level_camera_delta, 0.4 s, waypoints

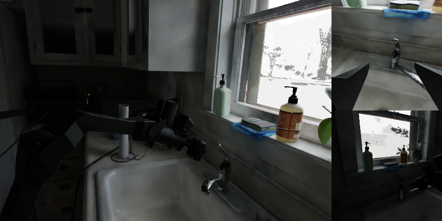R 113 284 661, 74 44 51, 57 -1 -82, 86. Camera 502, 1 23 97, 100 -3 0

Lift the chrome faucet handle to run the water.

done
